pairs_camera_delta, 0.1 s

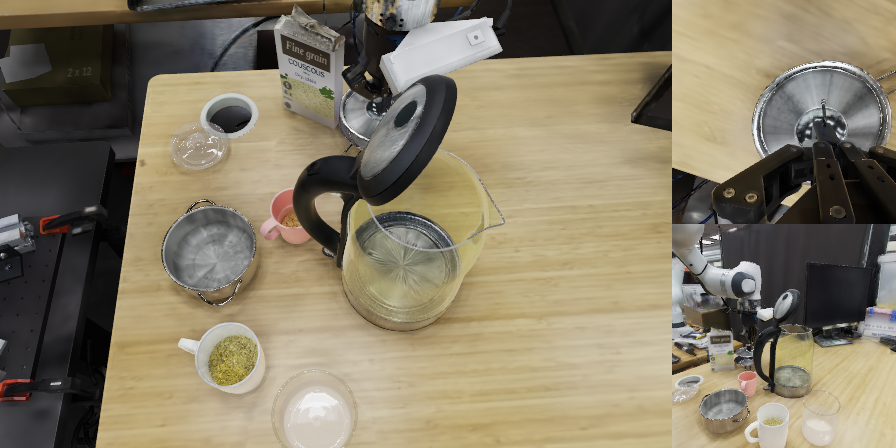R 67 -175 690, -2 42 91, -89 40 -21, 4. Camera 623, 0 -45 -89

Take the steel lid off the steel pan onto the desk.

position x=+0 y=+1 z=-1 rotation rx=-0.5 ry=+0.4 rz=+0.0 grip=-4
